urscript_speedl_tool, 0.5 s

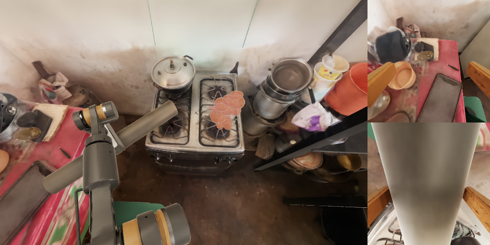R -302 626 217, -10 99 13, -59 -17 79, 72. L -906 403 74, 3 65 76, 100 1 -5, 72. Camera 867, -2 90 44, 100 2 0

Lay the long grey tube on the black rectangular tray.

speedl(in_tool([0.161, 0.066, 0.030, -0.08, 0.04, -0.16]), a=5) # right
rq_move(142) # right
speedl(in_tool([0.000, 0.000, 0.000, 0.00, 0.00, 0.00]), a=5) # left
rq_move(0) # left
